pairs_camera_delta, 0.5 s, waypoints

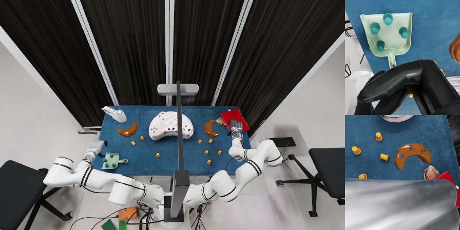R 400 101 1273, -32 28 90, 23 -90 36, 72, tips -19 82 133, -29 140 144, -35 81 101, -52 80 94, -58 82 63. L -448 238 1184, 32 45 83, 9 -89 44, 53, tips 11 85 132, 24 127 148, 29 81 92, 42 77 76, 60 72 74. Camera 1278, 2 -56 -83

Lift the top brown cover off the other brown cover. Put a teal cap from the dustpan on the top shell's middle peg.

R: position x=-26 y=-15 z=+55 rotation rx=-9.4 ry=+5.3 rz=+7.6 grip=-11 thumb thumb_x=+1 thumb_y=+3 thumb_z=-2 index index_x=+0 index_y=-4 index_z=+0 | L: position x=-30 y=+46 z=+48 rotation rx=-6.6 ry=+1.6 rz=+10.0 grip=-14 thumb thumb_x=-1 thumb_y=+4 thumb_z=-4 index index_x=+0 index_y=-6 index_z=-1
